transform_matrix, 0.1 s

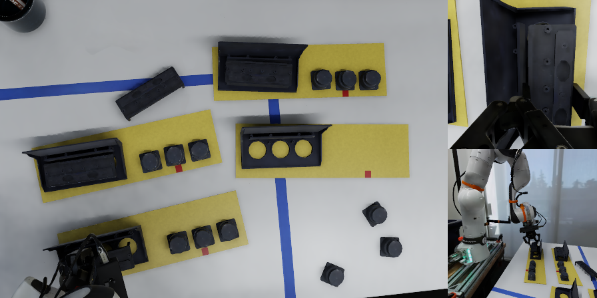R 294 289 61, 26 -8 -96, -96 -9 -25, 49. Camera 458 72 966, 5 -7 -100, -11 -99 6
matrix: 0.071 -0.963 0.259 0.294 -0.992 -0.095 -0.079 0.289 0.101 -0.251 -0.963 0.061; gripper: 0.049

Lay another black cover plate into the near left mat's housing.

matrix: 0.079 -0.961 0.263 0.300 -0.988 -0.111 -0.109 0.284 0.134 -0.252 -0.959 0.052; gripper: 0.010
